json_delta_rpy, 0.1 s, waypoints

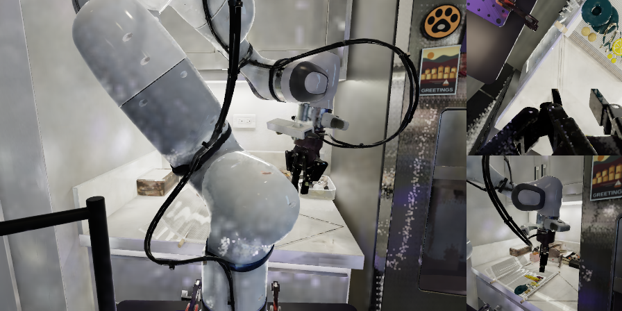R 296 -177 176, 1 12 -99, 88 48 7, 36. Camera -408 3 414, 98 0 -21, 0 -100 0

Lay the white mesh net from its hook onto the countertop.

{"arm": {"position": {"x": 1.1, "y": -2.7, "z": -0.5}, "rotation": {"roll": -1.0, "pitch": 0.2, "yaw": -0.8}}}
